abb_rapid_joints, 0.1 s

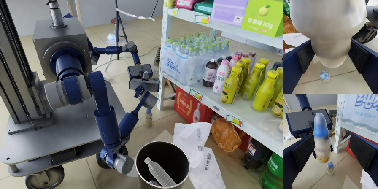R joints -85 82 62 -117 40 52 -28, 415 27 428, 52 79 -33, 84 -55 1, 62. L joints -113 -74 126 -90 -79 71 66, 418 88 332, -9 -86 -51, -99 10 0, 55. Camera 6 -865 998, 31 76 -56, 93 -38 0
T_ROB_R: MoveAbsJ [-85.5,82.1,61.6,-116.9,39.6,52.1,-28.1], vmax, fine, tool0;
T_ROB_R: g_MoveTo 61.8;
T_ROB_L: MoveAbsJ [-112.6,-73.8,125.9,-90.1,-78.8,70.6,65.8], vmax, fine, tool0;
T_ROB_L: g_MoveTo 54.9;

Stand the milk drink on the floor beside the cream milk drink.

T_ROB_R: MoveAbsJ [-89.9,82.9,65.8,-128.9,30.1,58.8,-19.3], vmax, fine, tool0;
T_ROB_R: g_MoveTo 54.5;
T_ROB_L: MoveAbsJ [-105.2,-64.7,121.4,-106.2,-77.0,66.7,54.8], vmax, fine, tool0;
T_ROB_L: g_MoveTo 14.2;
